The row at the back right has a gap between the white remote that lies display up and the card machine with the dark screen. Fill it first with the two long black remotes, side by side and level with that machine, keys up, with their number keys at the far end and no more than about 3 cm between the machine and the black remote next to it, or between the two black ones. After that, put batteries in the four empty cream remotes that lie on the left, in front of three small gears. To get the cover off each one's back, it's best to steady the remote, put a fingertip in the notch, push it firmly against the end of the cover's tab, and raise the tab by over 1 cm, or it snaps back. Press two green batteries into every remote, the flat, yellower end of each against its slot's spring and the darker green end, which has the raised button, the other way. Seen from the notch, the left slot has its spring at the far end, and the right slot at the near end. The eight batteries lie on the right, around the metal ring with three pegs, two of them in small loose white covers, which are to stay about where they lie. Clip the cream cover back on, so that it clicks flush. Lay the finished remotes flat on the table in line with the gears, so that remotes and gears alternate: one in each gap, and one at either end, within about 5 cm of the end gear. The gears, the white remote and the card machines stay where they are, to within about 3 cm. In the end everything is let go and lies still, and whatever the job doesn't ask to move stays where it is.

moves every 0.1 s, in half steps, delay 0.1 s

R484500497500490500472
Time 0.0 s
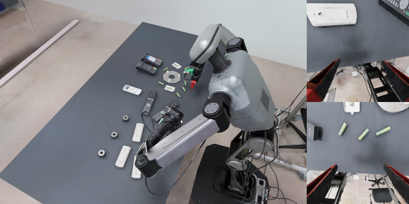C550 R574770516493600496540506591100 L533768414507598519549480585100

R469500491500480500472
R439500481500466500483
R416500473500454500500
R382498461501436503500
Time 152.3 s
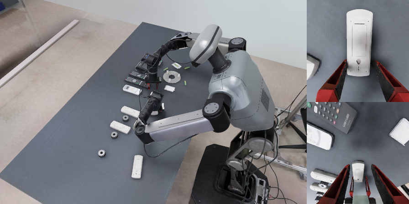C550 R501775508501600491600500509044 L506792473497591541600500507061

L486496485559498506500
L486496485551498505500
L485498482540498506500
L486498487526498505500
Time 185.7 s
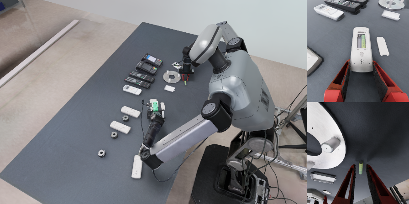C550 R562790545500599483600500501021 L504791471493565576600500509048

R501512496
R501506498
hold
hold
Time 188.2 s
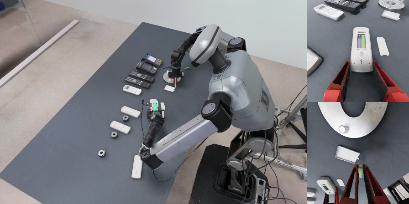C550 R536779521502600495600498501009 L504791471493565576600500509048

R378492377509488503491
R381490378511488504491
R385488380511488504491
R398490391509490503491
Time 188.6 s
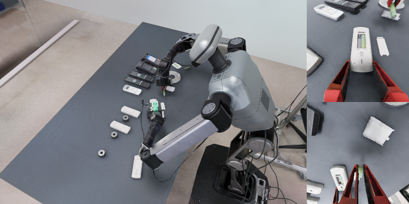C550 R515779503502600504600498505009 L504791471493565576600500509048

R410490401507492505491
R434504422505492504491
R453516441506494502491
R476522464
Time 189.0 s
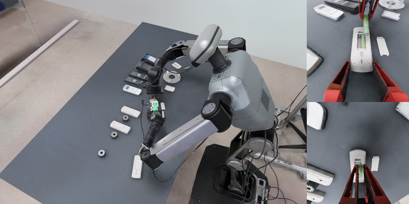C550 R501780489499600508600500509009 L504791471493565576600500509048

R494522481
R501514492
R499504497
hold
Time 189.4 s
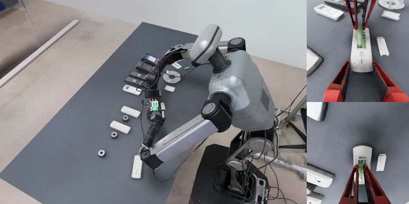C550 R501783487500600509600499510009 L504791471493565576600500509048

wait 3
R498506506
R501514509
R501520503
R503522492
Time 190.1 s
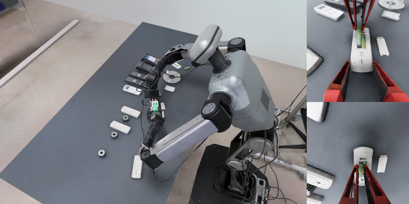C550 R500784488499600509600500510009 L504791471493565576600500509048

R503516491
R504508489
R502502488
R501500492
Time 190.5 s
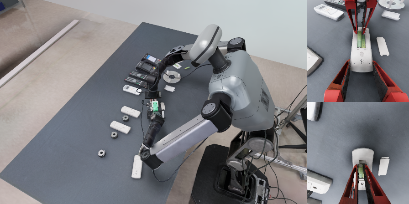C550 R501786487500600509600500509009 L504791471493565576600500509048

R502500494
R501500496
R501500496
hold
R501500496
hold
R501500498498502499514
R500502500500502500513
R500500500500500500510
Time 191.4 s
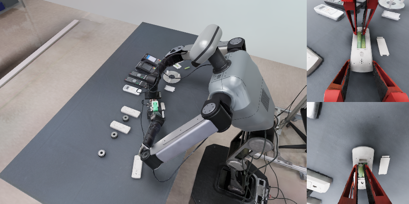C550 R501786487499600509600500509020 L504791471493565576600500509048

hold
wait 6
R499490502
R497480501
R482484502
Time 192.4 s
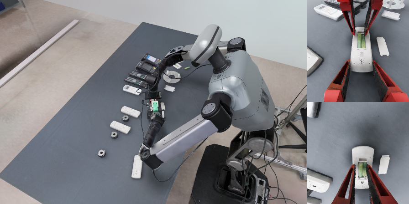C550 R501786486500600508600499509021 L504791471493565576600500509048

R465488505
R475506500
R492520493
R506530494
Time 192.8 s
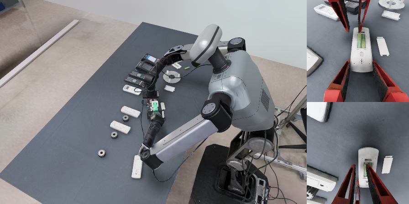C550 R497785487499600509600500509021 L504791471493565576600500509048

R517536495
R521542495
R526552492
R528554486494502498500
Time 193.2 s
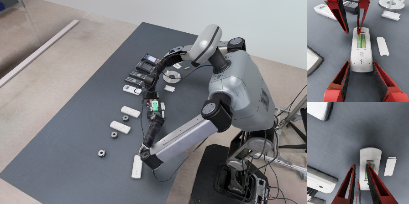C550 R496787487497599511599502510021 L504791471493565576600500509048

R532554486493502495500
R532552488494502494500
R532552488494504494500
R532552488492504493500
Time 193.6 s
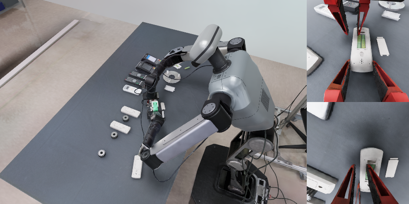C550 R496787487496599511599503511022 L504791471493565576600500509048

R532552488492504493500
R532552488492504493500
R532552488492504493500
R532552488494504494500
R532552488494504494500
R528542486492502493500
R525532488493502491500
R518514489493502491500
R509496493494502494500
R506482496494502494500
R497468503
R489466509
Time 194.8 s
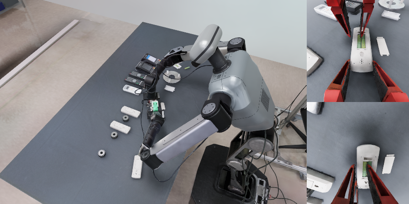C550 R498786486501600508600498510022 L504791471493565576600500509048

R490472509
R496486505
R501494504
R501498504
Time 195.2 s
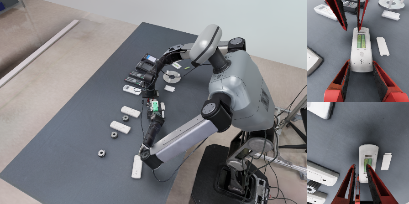C550 R497782486500600508600500510022 L504791471493565576600500509048

R500498506
R500498506
R500498506
R499498504
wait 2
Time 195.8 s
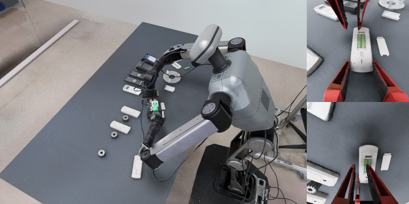C550 R497782487500600508600500509022 L504791471493565576600500509048

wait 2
R504492499500500500520
R511484500500500500520
R540488501496498501512
R565496501493498502500
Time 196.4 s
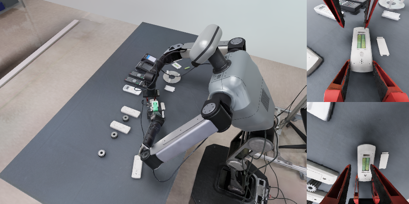C550 R500780485499600507599500510041 L504791471493565576600500509048

R584506508490498499500
R592512509490498499500
R571524510492498497500
R551536507494498498500
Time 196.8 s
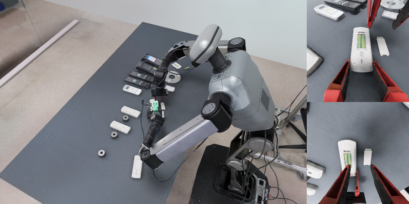C550 R515780486500600501599500512041 L504791471493565576600500509048

R525536502
R514530496
R504516495
R501508496
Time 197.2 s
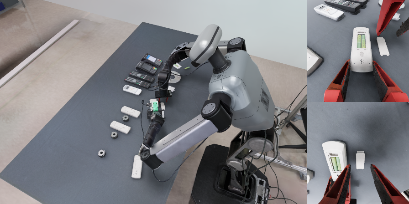C550 R518785486500600500599500512041 L504791471493565576600500509048

R499504496
R499504496
R499504496
hold
hold
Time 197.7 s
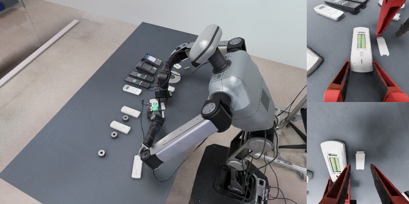C550 R518785486500600500599500512041 L504791471493565576600500509048

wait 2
R500512506
R500522513
R501528509
R502530505
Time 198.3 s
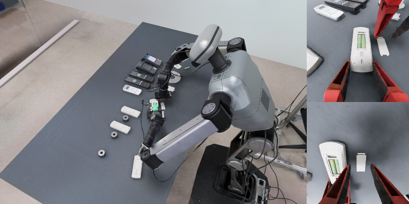C550 R517788487499600499599501513041 L504791471493565576600500509048

R503526499
R505520498
R503510499
R502504501
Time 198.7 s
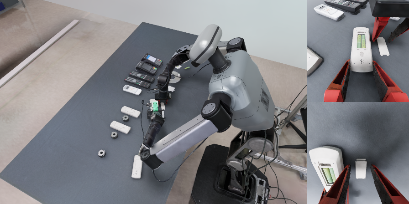C550 R518792488500600500599500512041 L504791471493565576600500509048

hold
hold
R501502498
R501504498
R501506498
R500500500
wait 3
R500500500500500500477
R500500500500500500477
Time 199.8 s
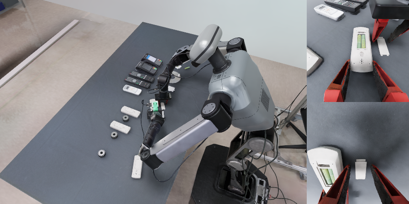C550 R518792488500600500599500512032 L504791471493565576600500509048

R500500500500500500486
R500500500500500500495
R500500500500500500495
R500500500500500500495
R500500500500500500505
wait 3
R501486503
R501470504
R497438503501500498500
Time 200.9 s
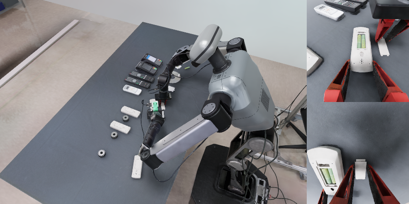C550 R518791487500600499599500513024 L504791471493565576600500509048

R489412507
R445430506503502503500
R406460503502504505500
R408494498501504504500
